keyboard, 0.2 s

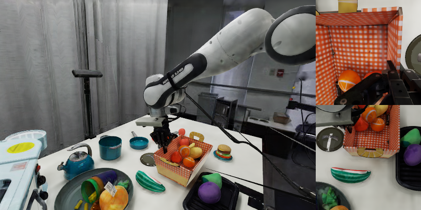R 56 396 643, 19 97 -14, -80 24 56, 7. Camera 486, 2 27 96, 100 -7 0

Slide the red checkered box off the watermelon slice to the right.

> d1 r1 x7
